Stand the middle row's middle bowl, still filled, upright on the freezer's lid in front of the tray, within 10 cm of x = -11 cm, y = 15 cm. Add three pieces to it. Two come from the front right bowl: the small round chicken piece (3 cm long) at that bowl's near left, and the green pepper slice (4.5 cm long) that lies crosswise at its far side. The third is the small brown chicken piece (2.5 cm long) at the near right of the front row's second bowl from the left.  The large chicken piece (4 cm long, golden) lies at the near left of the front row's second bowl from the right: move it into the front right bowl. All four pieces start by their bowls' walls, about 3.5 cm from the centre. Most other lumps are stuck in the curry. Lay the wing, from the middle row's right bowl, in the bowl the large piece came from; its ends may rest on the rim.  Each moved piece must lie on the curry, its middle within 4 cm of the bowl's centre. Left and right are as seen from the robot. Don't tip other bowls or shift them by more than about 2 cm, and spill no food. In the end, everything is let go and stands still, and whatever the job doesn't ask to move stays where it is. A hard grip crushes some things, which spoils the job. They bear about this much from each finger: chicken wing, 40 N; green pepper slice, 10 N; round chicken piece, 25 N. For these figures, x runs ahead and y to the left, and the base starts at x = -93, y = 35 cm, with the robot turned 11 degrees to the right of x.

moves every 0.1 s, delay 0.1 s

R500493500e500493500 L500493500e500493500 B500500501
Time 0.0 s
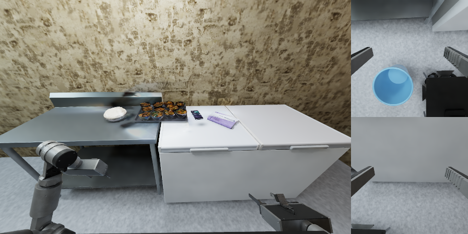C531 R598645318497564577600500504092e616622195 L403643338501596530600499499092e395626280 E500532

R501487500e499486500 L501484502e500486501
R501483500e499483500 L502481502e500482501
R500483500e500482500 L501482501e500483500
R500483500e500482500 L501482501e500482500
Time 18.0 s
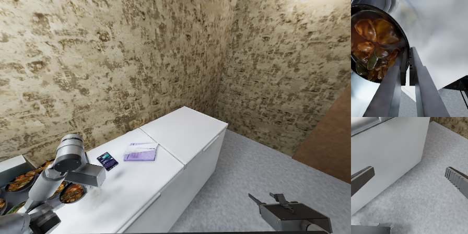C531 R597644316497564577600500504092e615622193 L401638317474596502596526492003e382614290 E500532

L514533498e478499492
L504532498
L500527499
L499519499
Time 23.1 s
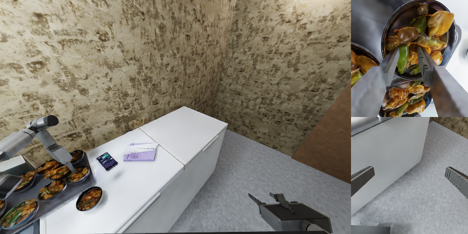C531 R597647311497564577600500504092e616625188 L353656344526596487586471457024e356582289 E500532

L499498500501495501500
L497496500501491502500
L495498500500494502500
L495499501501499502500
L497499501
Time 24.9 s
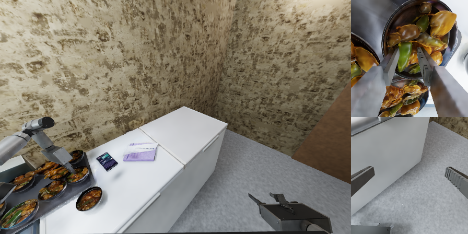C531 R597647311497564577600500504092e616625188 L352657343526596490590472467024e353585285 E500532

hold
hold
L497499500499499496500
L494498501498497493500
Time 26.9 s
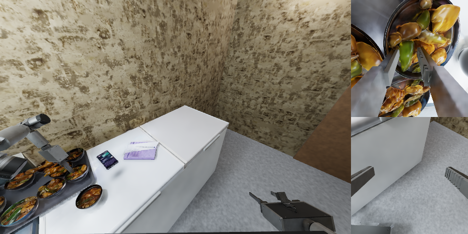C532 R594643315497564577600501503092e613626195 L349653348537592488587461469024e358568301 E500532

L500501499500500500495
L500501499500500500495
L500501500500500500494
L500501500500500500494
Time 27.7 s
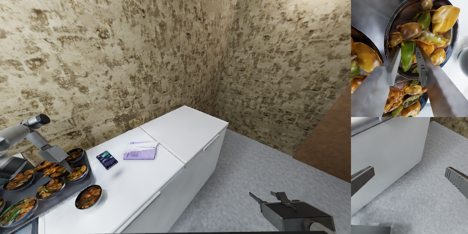C532 R594643315497564577600501503092e613626195 L349653348537592487587461470020e357568301 E500532

L500501500500500500507
hold
hold
hold
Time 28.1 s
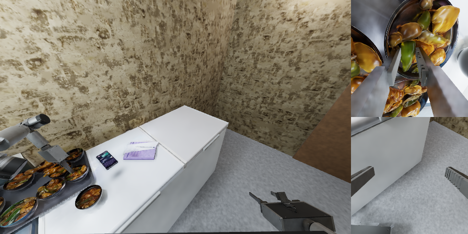C532 R594643315497564577600501503092e613626195 L349653348537592487587461470020e357568301 E500532

L500500500
L500499500
L500498499
L500498500
L500498500
L500497500
L500497500500500501507e512483510
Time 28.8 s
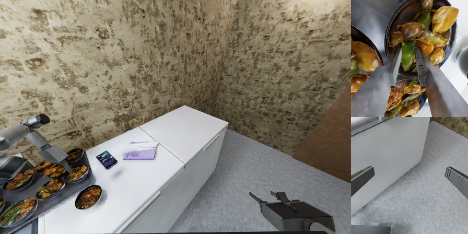C532 R594643315497564577600501503092e613626195 L349653347537592487587460471018e358567302 E500532

L501497500e513483510
L502495502
L501496500500501500507
L500496500
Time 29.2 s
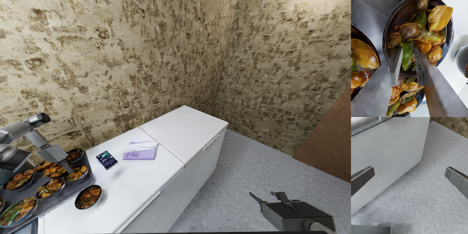C532 R594643315497564577600500503092e613626195 L349651347537592486587461471015e362562304 E500532

L500496501
L500494500501500500507
L500492500
L500494502e499498499
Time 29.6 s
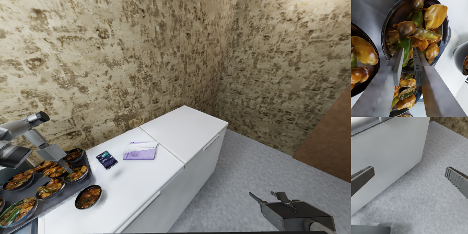C532 R594643315497564577600500503092e613626195 L349649347537592486587461470012e363560305 E500532

hold
hold
hold
hold
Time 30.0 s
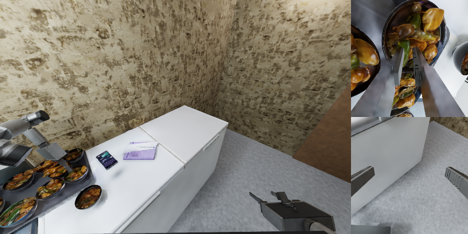C532 R594643315497564577600500503092e613625195 L349648347537592487587461469012e363559306 E500532

L500502498501502503514
L499503496502504506514
R500498499 L500502497502503505506
L501503500502501503500e522495510
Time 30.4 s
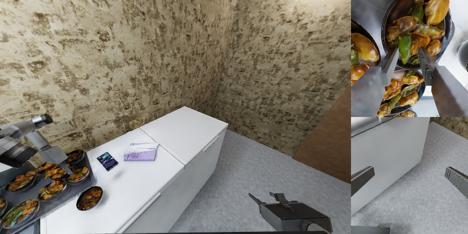C531 R597643316497564577600500504092e616622194 L351651346532594486587465466025e371556309 E500532

R500504500 L501503501
R500505500
R500504500
R500502500
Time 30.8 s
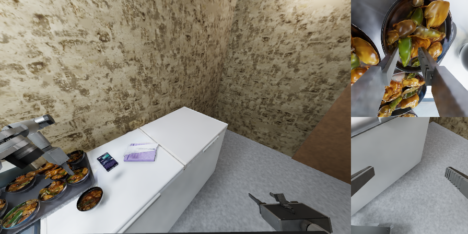C531 R597647311497563577600500504092e616625188 L351655341530594487588467465025e376559306 E500532

hold
hold
hold
L500501499
L499503499500502500500
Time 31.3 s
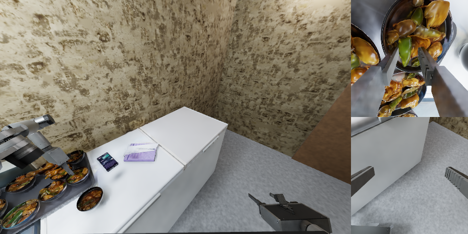C531 R597648311497563577600500504092e616625188 L351656341530594488588467465025e376560306 E500532

L500504499
L500504499
L501503500
L501503499
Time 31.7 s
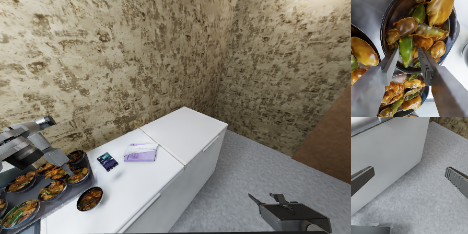C531 R597648311497563577600500504092e616625188 L351657340530594487587467464025e376561306 E500532

L503502499
L504500499
L504499499
L504499499
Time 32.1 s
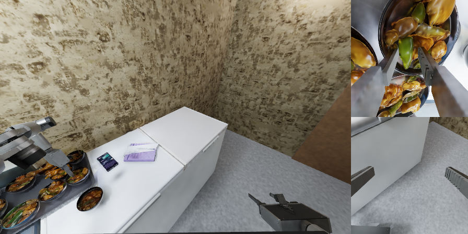C531 R597648311497563577600500504092e616625188 L352658340530595487588467464025e377561306 E500532

L503499500
hold
hold
hold
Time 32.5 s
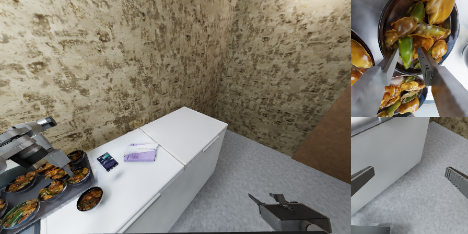C531 R597648311497563577600500504092e616625188 L353658339530595487588468464025e378560307 E500532

L499497500
L497494501
L496489502
L496486501
L498484501
L499482500
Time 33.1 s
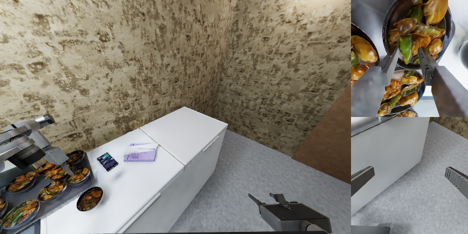C531 R597648311497563577600500504092e616625188 L352653340530595487588468464025e378559307 E500532

L500490500
L500497500
hold
hold
